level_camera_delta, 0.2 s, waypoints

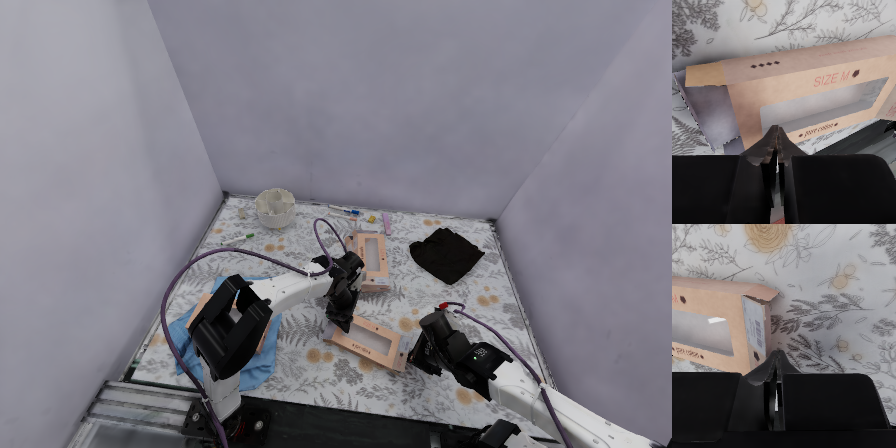R 222 761 205, -17 88 44, 86 35 -37, 0. L 57 757 280, 35 93 -6, 86 -35 -36, 0. Camera 805, 2 75 66, 100 -3 0

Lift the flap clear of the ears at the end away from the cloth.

R472481515503497503500 L495511504502502503500
